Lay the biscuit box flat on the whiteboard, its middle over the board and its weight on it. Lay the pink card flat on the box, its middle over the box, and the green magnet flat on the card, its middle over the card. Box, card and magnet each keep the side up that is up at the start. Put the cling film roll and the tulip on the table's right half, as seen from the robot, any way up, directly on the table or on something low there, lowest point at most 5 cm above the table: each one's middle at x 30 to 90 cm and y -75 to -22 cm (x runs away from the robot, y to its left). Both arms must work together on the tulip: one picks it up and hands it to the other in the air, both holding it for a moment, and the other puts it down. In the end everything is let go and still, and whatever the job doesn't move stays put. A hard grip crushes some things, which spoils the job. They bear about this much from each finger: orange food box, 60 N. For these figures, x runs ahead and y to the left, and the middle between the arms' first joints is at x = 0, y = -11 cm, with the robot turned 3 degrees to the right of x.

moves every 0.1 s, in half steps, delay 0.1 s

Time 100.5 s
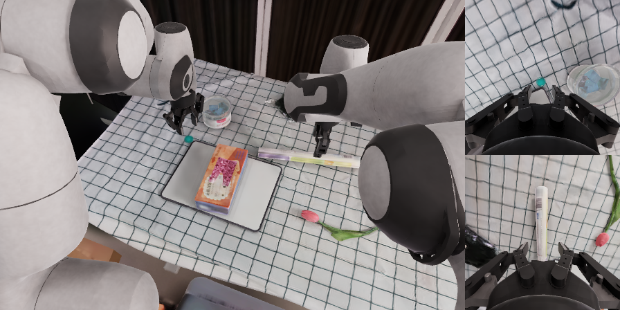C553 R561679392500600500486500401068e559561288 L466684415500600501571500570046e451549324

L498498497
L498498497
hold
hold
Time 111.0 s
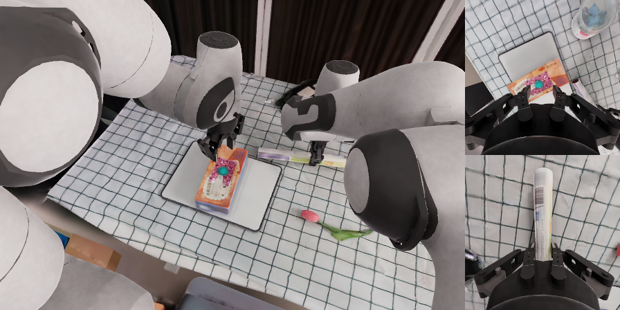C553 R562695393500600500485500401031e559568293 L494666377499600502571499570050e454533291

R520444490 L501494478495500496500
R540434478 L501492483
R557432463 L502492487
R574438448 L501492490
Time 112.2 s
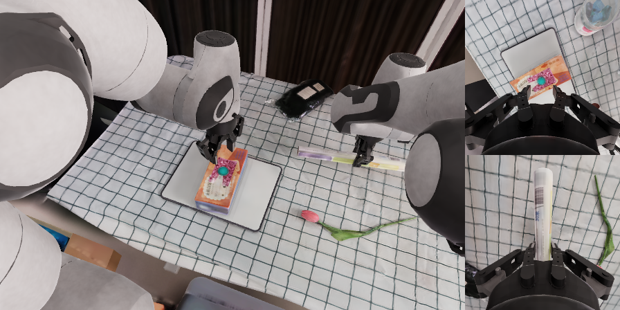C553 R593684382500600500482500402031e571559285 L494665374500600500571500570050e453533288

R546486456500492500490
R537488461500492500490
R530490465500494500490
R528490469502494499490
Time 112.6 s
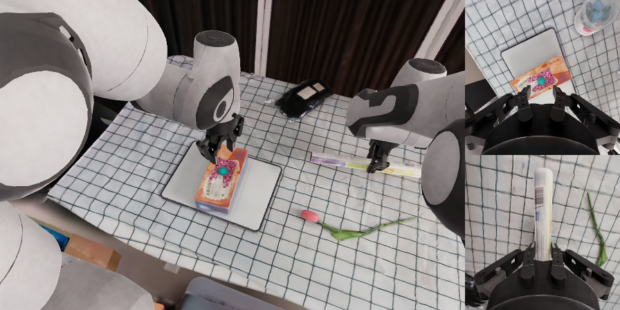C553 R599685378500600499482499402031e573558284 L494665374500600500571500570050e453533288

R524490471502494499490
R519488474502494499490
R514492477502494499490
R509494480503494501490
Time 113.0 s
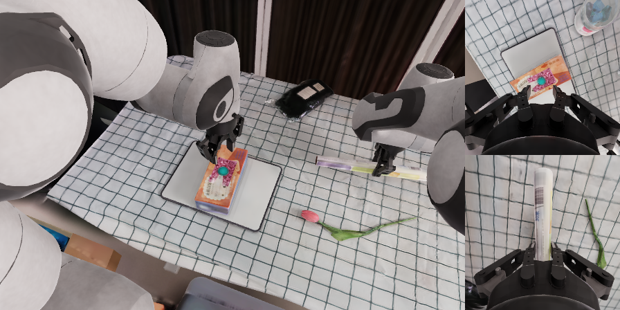C553 R603686377500600499482499402031e574558284 L494665374500600500571500570050e453533289

R507498481501494502490
R506500482500494500490
R505498485500494500490
R504496488502494499490 L502500503
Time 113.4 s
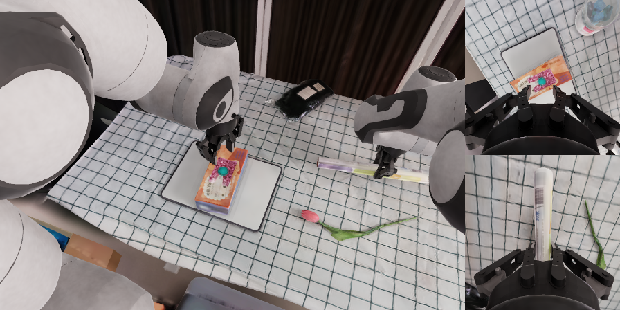C553 R603687376500600499482499402031e575558284 L494665374500600500571500571050e453533289

R504494491502494499490
R504492491502494499490
R504492491502494499490
R504492491502494499490
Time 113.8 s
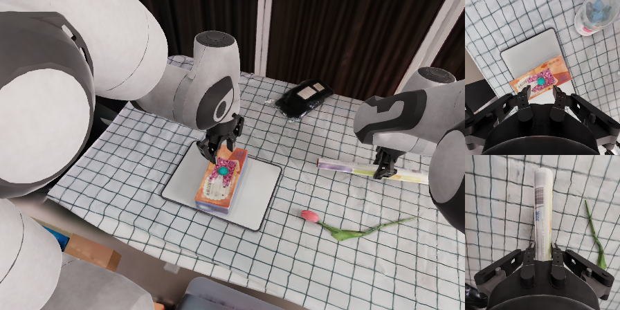C553 R603688376500600499482499402031e575558284 L495665374500600500571500570050e453533289

R503492489
R503490489
R499488491
R497488495
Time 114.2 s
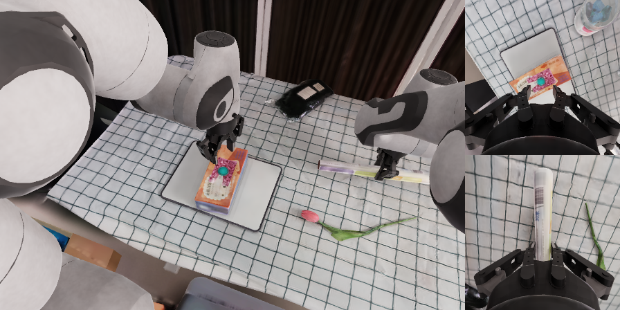C553 R604688375500600500484500401031e575558283 L495665374500600500571500570050e453533289

R495492496
R496496498
hold
hold
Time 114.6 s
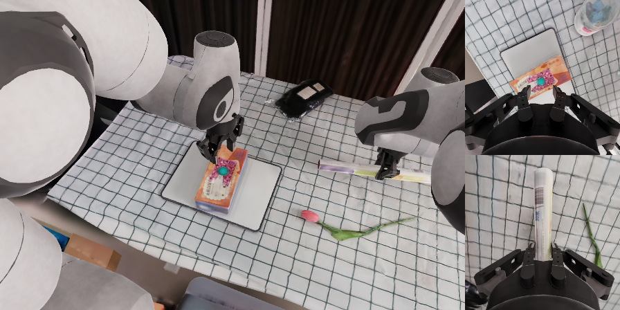C553 R603686374500600500485500401031e574557282 L495665374500600500571500570050e453533289

R501504502
R501502502
R502502503
R500502504
R500502504
R500502504
R500502504
R500502504
R500502504
R500502504
R500502504
R502516508
R503532512
R504542514
R503546512
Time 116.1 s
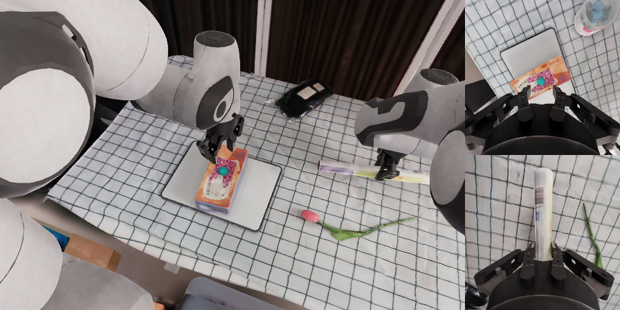C553 R604688374500600500485500401031e574558283 L495665374500600500571500570050e453533289

R502542511
R501534509
R501526509
R501520509
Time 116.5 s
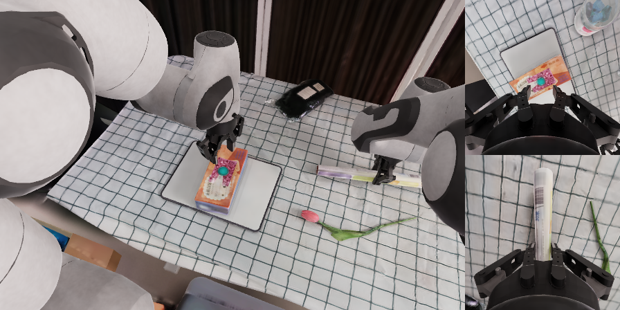C553 R604694375501600499485500401031e575561286 L495665374500600500571500570050e453533289

R501514509
R500508507
R500506507501500502517
R500504507501500502517
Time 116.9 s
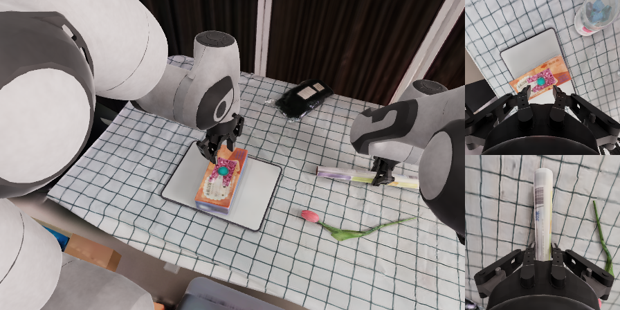C553 R604695375501600499484500401031e575561287 L495665374500600500571500570050e453533289

R499504505501500502532
R499506505501500502525
R499496503500500500517
R500486500498500501509
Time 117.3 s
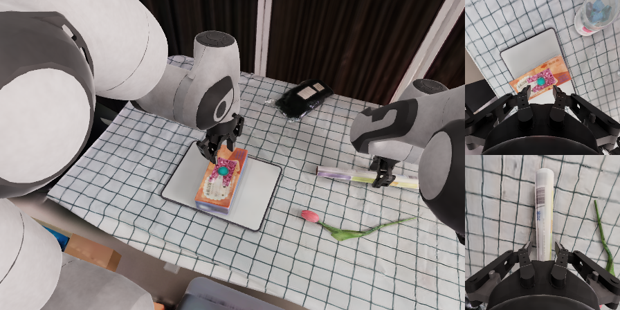C553 R604695376501600500484500401062e575561287 L495665374500600500571500570050e453533289

R500444500500500500524
R501406497498500501523
R499370491498500501523
R499344487497500502516
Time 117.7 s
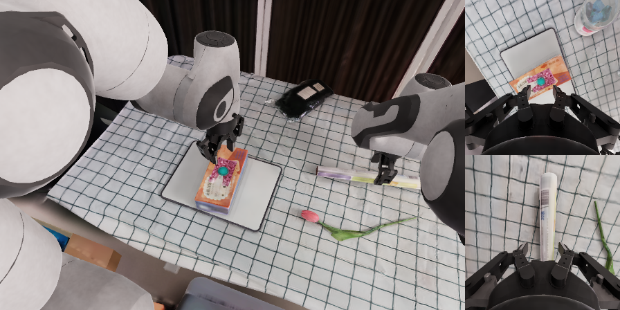C553 R604688378500600501484501401077e574559284 L495665374500600500571500570050e453533289

R499350479496500500508
R499368475
R500416474
R502456473495500499500
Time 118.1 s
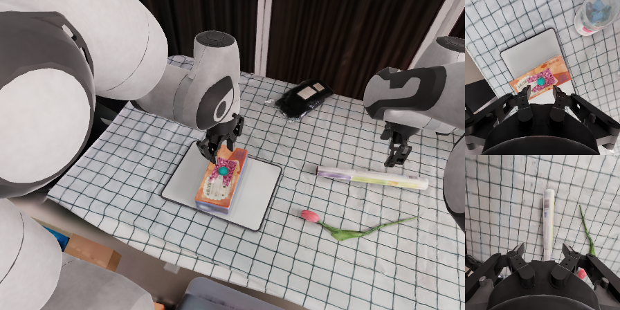C553 R603667379499600502484502401085e573552278 L495665374500600500571500570050e453533289

R503486475493500497500
R505500474493500497500
R505500474493500497500
R504500476493500497500
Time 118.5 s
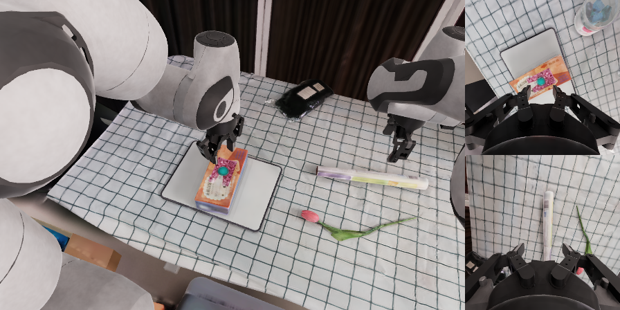C553 R603666379499600502485502401085e573550276 L495665374500600500571500570050e453533289

R505498478
R504496484
R503494489
R500492493
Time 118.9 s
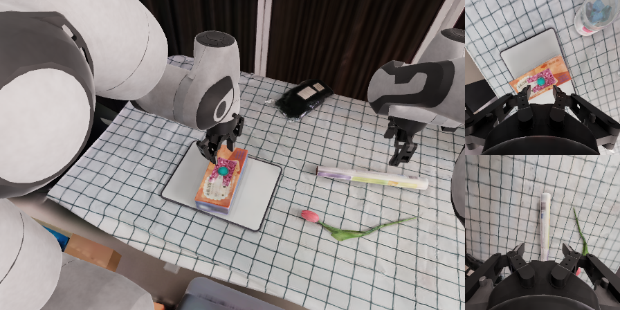C553 R604667376500600499485500401085e573550275 L494665374500600500571500570050e453533289

R498492497
R496496498
R497498499
hold
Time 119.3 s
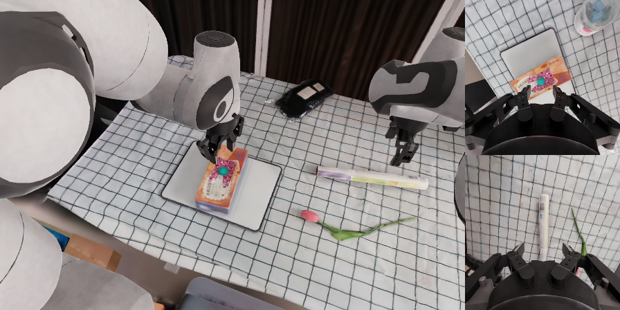C553 R604665376500600500484500401085e572549275 L494665374500600500571500570050e453533289

hold
R499502503
R499502503
R499502503
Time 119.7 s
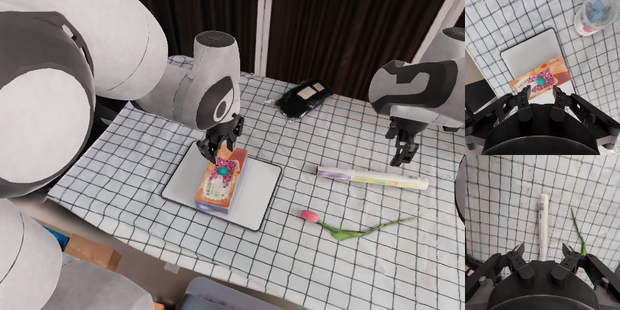C553 R604665375500600499484500401085e572549274 L494665374500600500571500570050e453533289

R499502503
R499502503
R499502503
R499502503
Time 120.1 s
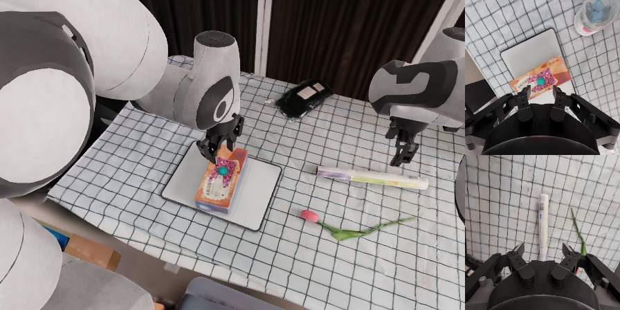C553 R604665375500600499484500401085e572549274 L494665374500600500571500570050e453533289

R499502503
hold
hold
hold
